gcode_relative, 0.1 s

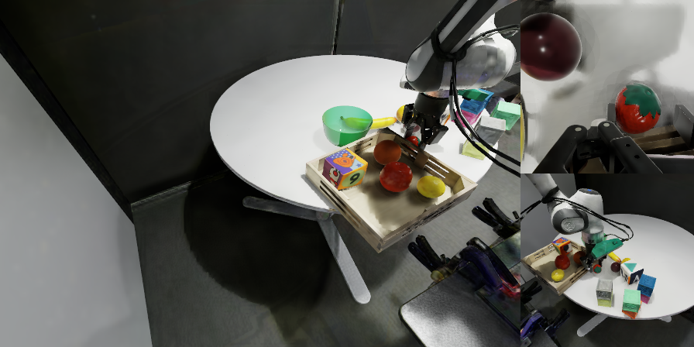R 516 -102 31, -1 2 -100, -98 19 1, 59. Camera 145 538 554, 66 -25 -71, -42 -90 -8

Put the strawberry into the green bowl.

G91 G1 X0.0 Y0.0 Z0.0 A0.0 B0.0 C0.0 S58.3
